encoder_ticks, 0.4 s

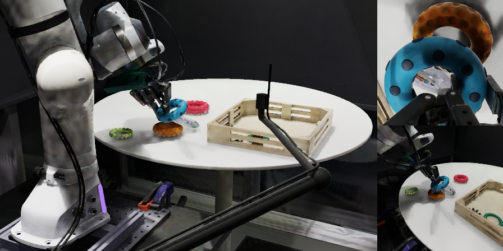R joints -45 -17 48 -165 -41 174 46, 429 10 58, 39 -24 -89, 6 97 -24, 29. Camera -813 -697 503, 85 42 -32, 45 -89 0
1531,1856,2600,166,1580,4027,2566,29

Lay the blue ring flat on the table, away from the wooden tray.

1879,1919,2373,312,1854,3777,2374,0
